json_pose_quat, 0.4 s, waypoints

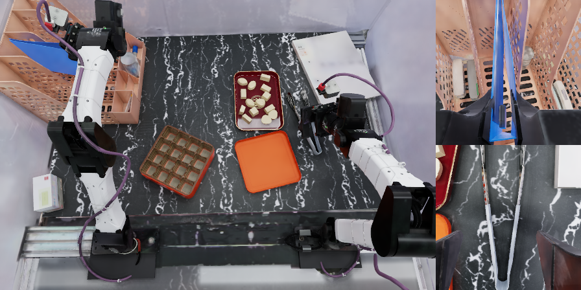R 359 -291 70, 67 18 -72, 26 -97 -1, 86. L 505 434 247, 22 94 -27, 97 -20 11, 17. Camera -10 23 894, 34 0 -94, -1 -100 -1
{"right": {"position": [0.359, -0.291, 0.070], "rotation": [0.053, -0.919, -0.118, -0.372], "gripper": 0.086}, "left": {"position": [0.505, 0.434, 0.247], "rotation": [0.347, -0.597, -0.530, -0.492], "gripper": 0.017}}

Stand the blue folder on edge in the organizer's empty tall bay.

{"left": {"position": [0.511, 0.433, 0.173], "rotation": [0.377, -0.606, -0.524, -0.465], "gripper": 0.000}}
